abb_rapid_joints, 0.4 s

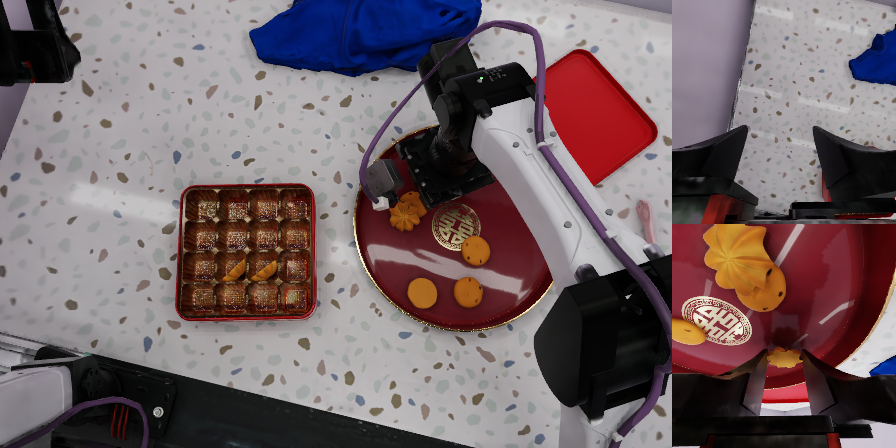R joints 29 136 115 -70 -1 -97, 415 -104 24, -3 2 -100, 80 60 -1, 47. L joints 18 83 78 -41 4 4, 371 416 219, 68 15 -72, 22 -98 0, 89. Camera 145 19 735, 21 4 -98, 22 -97 1
T_ROB_R: MoveAbsJ [29.3,135.5,114.6,-69.8,-1.5,-97.5], vmax, fine, tool0;
T_ROB_R: g_MoveTo 47.0;
T_ROB_L: MoveAbsJ [17.8,83.3,78.4,-40.6,3.8,4.0], vmax, fine, tool0;
T_ROB_L: g_MoveTo 89.2;

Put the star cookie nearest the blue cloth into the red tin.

T_ROB_R: MoveAbsJ [27.4,127.1,115.6,-72.3,-14.7,-89.7], vmax, fine, tool0;
T_ROB_R: g_MoveTo 31.0;
